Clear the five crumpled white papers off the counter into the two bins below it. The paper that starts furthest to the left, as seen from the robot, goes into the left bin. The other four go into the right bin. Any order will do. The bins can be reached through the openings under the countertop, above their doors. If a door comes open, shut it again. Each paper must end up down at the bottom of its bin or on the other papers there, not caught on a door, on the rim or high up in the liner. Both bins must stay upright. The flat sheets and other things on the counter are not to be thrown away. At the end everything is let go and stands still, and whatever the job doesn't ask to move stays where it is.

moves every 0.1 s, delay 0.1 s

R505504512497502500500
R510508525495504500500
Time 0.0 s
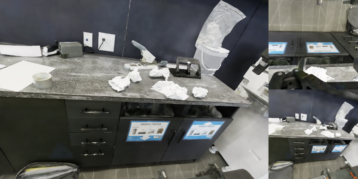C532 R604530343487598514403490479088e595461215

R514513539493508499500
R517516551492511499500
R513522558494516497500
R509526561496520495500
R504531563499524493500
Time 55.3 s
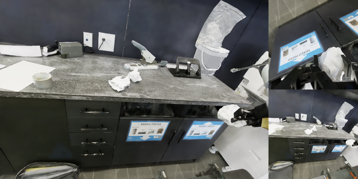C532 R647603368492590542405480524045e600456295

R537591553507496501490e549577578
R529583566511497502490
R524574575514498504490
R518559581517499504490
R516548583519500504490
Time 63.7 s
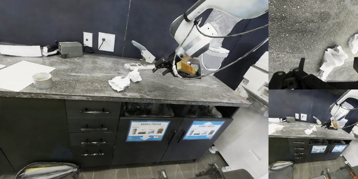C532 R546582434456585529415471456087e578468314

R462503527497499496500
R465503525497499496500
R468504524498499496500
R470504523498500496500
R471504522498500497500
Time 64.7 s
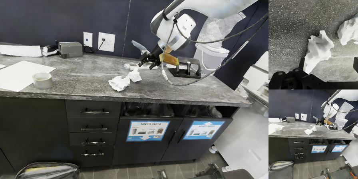C532 R527580442460588525415476453087e569474319

R497505511
R496503510
R496501509
R497498507
R499497504
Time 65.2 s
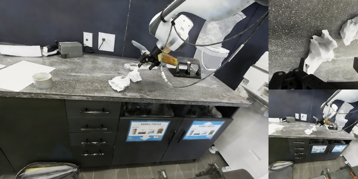C532 R527582443462589524415476454087e567476321

R500497501
R501498499
R501499498
R501500497
R501500497
R501500497
R501500497
R501500497
R501500497
R501500497
R501499498
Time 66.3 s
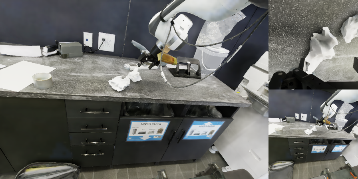C532 R527582445462589524414476454087e567477322

R500498498
R500498499
R500498499
R500498499
R497509501500499501500
R493521503500497501500
R489530506
R485535510
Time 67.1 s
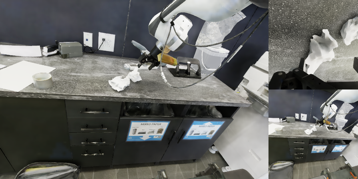C532 R527584444462590523415476453087e567478322

R483538516
R482537521
R482534523503500502500
R482532524503500502500
R483528523503500502500
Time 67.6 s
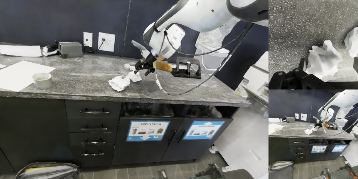C532 R523595444462590521415475453087e565484326

R484524522503500502500
R485521521503501502500
R486518519504501502500
R487515518503501502500
R489513516503501502500
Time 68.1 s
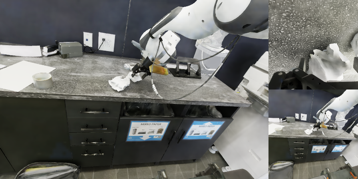C532 R520601446462590521416475452087e564490329

R490509515503501502500
R491507514503501502500
R492506513503501502500
R492506513503501502500
R492506512503501501500
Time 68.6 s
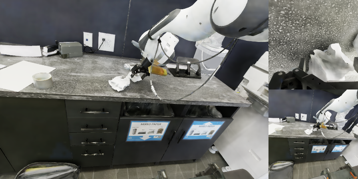C532 R519603447462590521416475452087e563491330

R494506510
R495505507
R498503505
R500500503
R502498501
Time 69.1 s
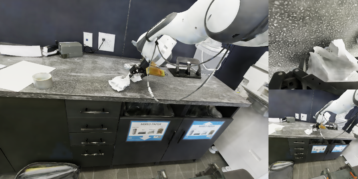C532 R517605450461589524415476452087e562495331

R502498499
R503498498
R503499498
R502499497
R501499497
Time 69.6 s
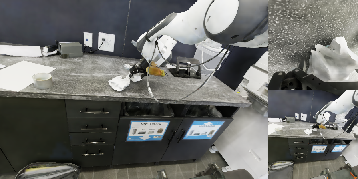C532 R517605451461589524415476452087e562495331

R500499497
R500499497
R500499497
R500499497
R500499497
R501499497
R501499497
R501499497
R501499497
R500499497
R500499498
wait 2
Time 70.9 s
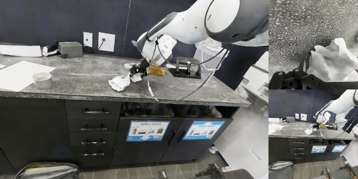C532 R517604450461589524415476452087e562495331

hold
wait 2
R500501501500500500460
R500501501500500500460
R500501501500500500460
R500501501500500500460
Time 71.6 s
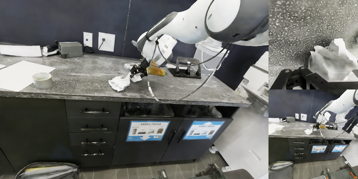C532 R518604450461589523416476452069e562494331

R500501501500500501460
R499501500500500501460
R499501500500500500460
R499501500500499500460
R499501500500499500460
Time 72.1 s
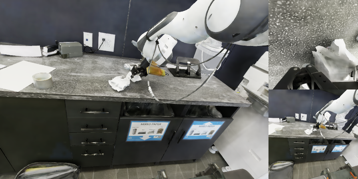C532 R518604450461589524415476453055e562494331

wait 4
R500495501
R500489500
R500481500
R500474501
R501471501
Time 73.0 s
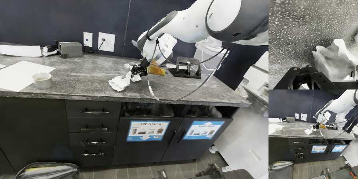C532 R517603450461589523416475452055e562494331

R503471501
R504479500
R505487499
R505494498
R505497497499502498490
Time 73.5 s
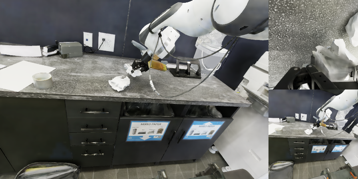C532 R516595451459588523417474450055e563490329

R504498497
R503498498
R502498499
R501498499
hold
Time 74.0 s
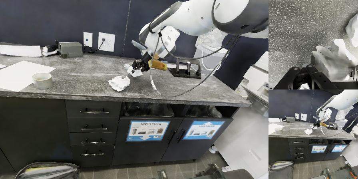C532 R518595450461589523416475452054e563489329

hold
hold
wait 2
R513499496500501502490
R526498491500502504490
R540496486500503506490
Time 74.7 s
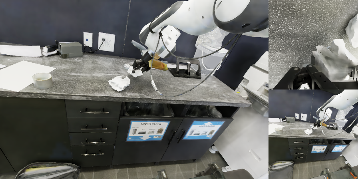C532 R518594450461589523416475452054e563489328

R548493483501504508490
R553490480501504510490
R555489476502505511490
R559489471503506512490
R563489467504506513490
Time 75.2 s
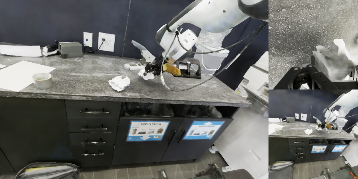C532 R536594444456587523415468458054e572481326

R567489462505507512490
R570489458506508512490
R569489453507509510490
R566489449507509509490
R562489444508509508490
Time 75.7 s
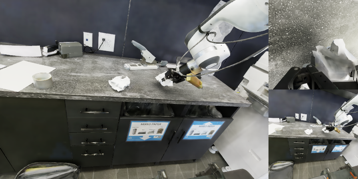C532 R566593430447579532416457467054e587470317

R560490442509510507490
R558492441509510505490
R558494440509511504490
R558496440510512503490
R559498441510513503490
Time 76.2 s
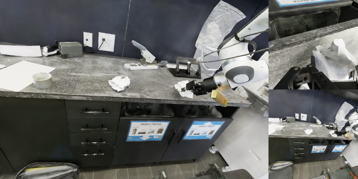C532 R590593408447572545415452476054e595461305

R560503443511513502490
R561507445511514502490
R562515450511514502490
R563522455510515502490
R563534467510516503490
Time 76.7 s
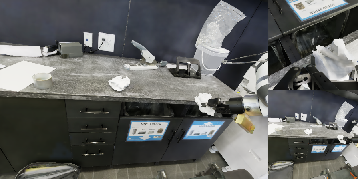C532 R613598384453565560414450487054e602457297

R564546477509516504490
R561561497509515505490
R559573513509514506490
R554578539510512506490
R549580557510511505490
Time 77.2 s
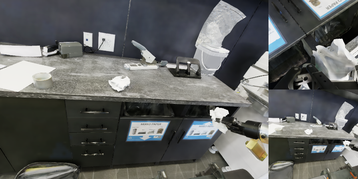C532 R630609374461556573417444498054e614464301

R540572573512509504490
R532564584513507504490
R524551588514506503490
R521541588514506502490
R519532583514506501490
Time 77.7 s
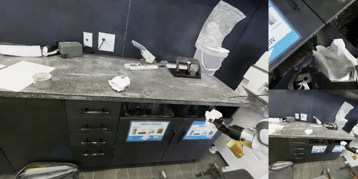C532 R641630397465542584422437499054e628491318

R517526579513506500490
R515522573512506500490
R513519568511505500490
R511518562510505500490
R509517558508505499490
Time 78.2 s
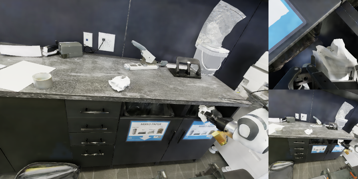C532 R643635421467530590423437493054e630507325

R508516554507505499490
R507515550506505499490
R507515546505505499490
R507515543504506499490
R508514539503506499490
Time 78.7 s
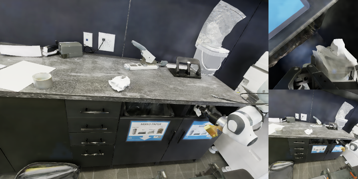C532 R642636437468522592423438488053e629517328

R508514537503505499490
R508513534503505499490
R508513531503505499490
R508513529502506499490
R508513527502506499490
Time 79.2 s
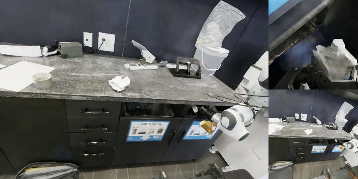C532 R641637446469519593422439487053e626524331

R507512527502506499490
R507511526502505499490
R508511521501505500535
R510511515500505500534
R511511510500505500534
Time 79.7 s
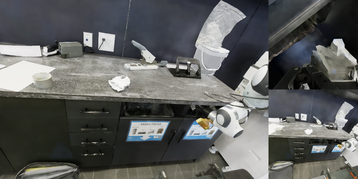C532 R640637453470518594421440486053e625529332

R511510508500505500527
R511510507500505500517
R511509507500505500508
R509507506501504500500
R506504505501503500500
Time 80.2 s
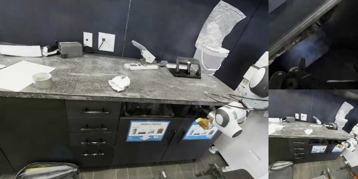C532 R641639454472519594421440488088e624531332

R504502503
R503499502
R502498500
R502498499
R501498498
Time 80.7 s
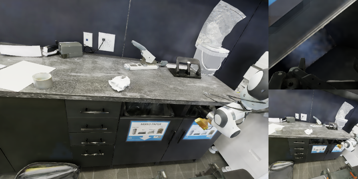C532 R643640456474518595421440490088e624534332

R499499498
R498499499
R498499499
R498499498
R499500498
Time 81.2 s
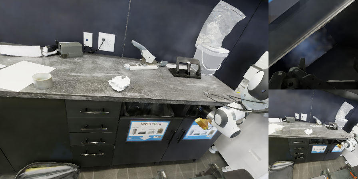C532 R643640456475517595421440490088e624534332

R499500498
R499500498
R499500498
R499500498
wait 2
R499498500
R500498500
R500498500
R500498500
hold
